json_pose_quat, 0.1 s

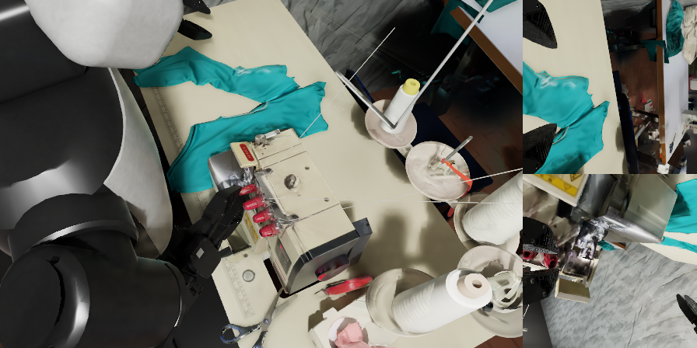R 214 -39 184, 87 50 -3, -15 32 94, 19. L 380 434 177, 75 -33 -57, -38 -93 4, 92. Camera 89 -356 834, 24 45 -86, 88 -48 0
{"right": {"position": [0.214, -0.039, 0.184], "rotation": [0.448, 0.244, 0.676, 0.531], "gripper": 0.019}, "left": {"position": [0.380, 0.434, 0.177], "rotation": [0.107, 0.870, -0.161, 0.453], "gripper": 0.092}}

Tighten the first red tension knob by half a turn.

{"right": {"position": [0.214, -0.039, 0.181], "rotation": [0.439, 0.265, 0.639, 0.573], "gripper": 0.006}}
